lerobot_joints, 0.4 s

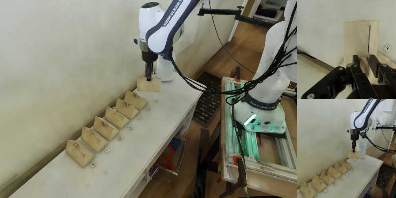R joints 7 13 -13 -139 6 152 -22, 486 -58 197, 1 1 -100, -19 98 1, 25. Camera 298 571 764, 19 -64 -75, -96 -29 0
{"j1.pos": 6.6, "j2.pos": 13.1, "j3.pos": -13.2, "j4.pos": -139.4, "j5.pos": 6.3, "j6.pos": 152.0, "j7.pos": -22.2, "grip.pos": 28}

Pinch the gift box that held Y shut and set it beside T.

{"j1.pos": 3.5, "j2.pos": 25.5, "j3.pos": -15.0, "j4.pos": -127.0, "j5.pos": 12.7, "j6.pos": 150.7, "j7.pos": -11.4, "grip.pos": 0}
